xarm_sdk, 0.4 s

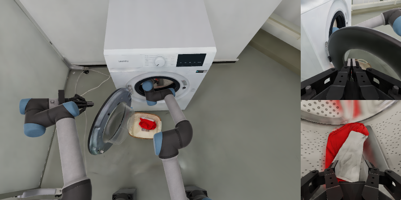R 938 20 311, 62 -14 -77, -22 -98 0, 51. L 567 390 673, 22 -84 -50, -97 -25 0, 1. Camera 224 58 1468, 41 -1 -91, -4 -100 0
right.set_servo_cartesian([937.9, 19.6, 310.6, 179.7, -39.9, -12.5])
right.set_gripper_position(505)
left.set_servo_cartesian([566.8, 389.6, 673.3, 179.8, -60.0, -75.4])
left.set_gripper_position(12)

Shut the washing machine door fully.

right.set_servo_cartesian([933.3, 16.3, 334.4, 179.8, -44.1, -8.4])
right.set_gripper_position(507)
left.set_gripper_position(4)
